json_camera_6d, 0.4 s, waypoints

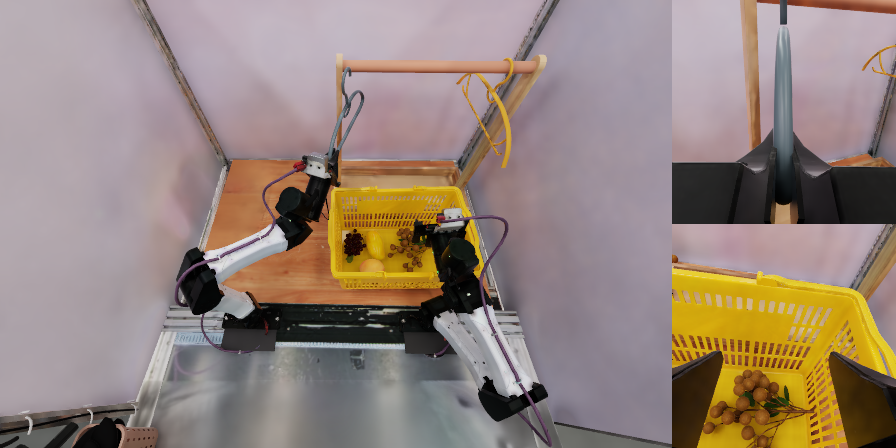R 292 -12 790, 0 -83 56, 99 -9 -15, 89. L -4 -195 713, 32 -95 6, 93 30 -21, 8. Camera 956, -2 -51 -86
{"right": {"position": [0.292, -0.012, 0.790], "rotation": [-0.172, -0.549, -0.818, 0.985, -0.093, -0.145], "gripper": 0.089}, "left": {"position": [-0.004, -0.195, 0.713], "rotation": [-0.183, -0.123, -0.975, 0.931, 0.299, -0.212], "gripper": 0.008}}

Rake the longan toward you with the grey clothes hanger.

{"right": {"position": [0.292, -0.012, 0.790], "rotation": [-0.172, -0.548, -0.818, 0.985, -0.093, -0.145], "gripper": 0.089}, "left": {"position": [-0.035, -0.135, 0.706], "rotation": [-0.317, -0.276, -0.907, 0.850, 0.341, -0.401], "gripper": 0.000}}
